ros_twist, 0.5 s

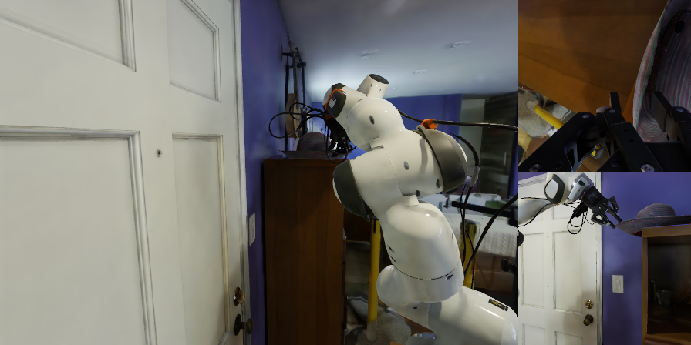R 459 324 44, 51 51 -69, 47 51 72, 36. Camera -623 96 101, 87 47 -13, 47 -88 -3

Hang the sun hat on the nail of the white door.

twist: {linear: {x: 0.007, y: 0.007, z: -0.010}, angular: {x: 0.01, y: 0.00, z: -0.01}}
gripper: {position: 0.000}
